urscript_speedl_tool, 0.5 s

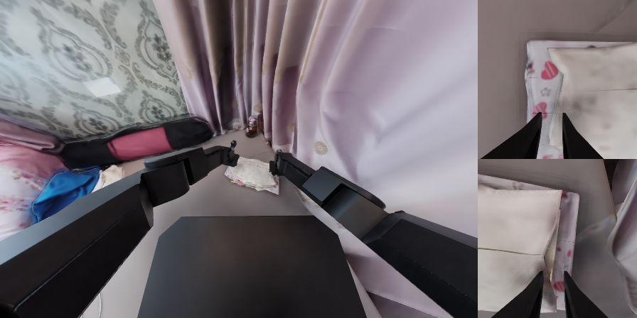R 202 695 331, 1 100 0, 99 -1 -12, 21. L -45 689 401, 20 96 19, 94 -13 -32, 22. Base. Camera 757, -1 85 53, 100 1 0

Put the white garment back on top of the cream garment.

speedl(in_tool([-0.001, -0.007, 0.000, 0.01, 0.00, -0.01]), a=5) # right
rq_move(194) # right
speedl(in_tool([-0.001, -0.001, 0.000, 0.01, -0.01, 0.00]), a=5) # left
rq_move(194) # left
set_base([0.000, 0.000, 0.000])
